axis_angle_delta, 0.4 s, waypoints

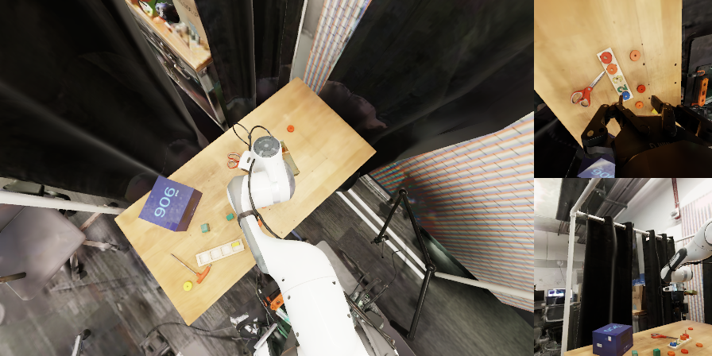R 587 -150 164, -6 4 -100, -98 17 6, 61. Camera 443 -60 983, 19 -13 -97, -56 -83 0

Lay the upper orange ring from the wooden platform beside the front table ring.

position: 5.0 -5.4 -8.5; rotation: -0.06 -0.14 0.99 25.8; gripper: 5.6
